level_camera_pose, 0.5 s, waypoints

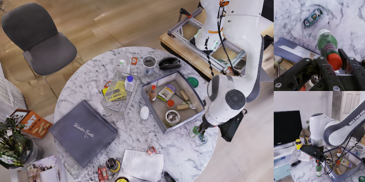R 331 889 249, -1 100 -1, -62 -1 -79, 28. Camera 1073, 0 89 46, 100 0 0
R583722312499600499438499421028

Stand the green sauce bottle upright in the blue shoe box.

R577687334500600500439500421000
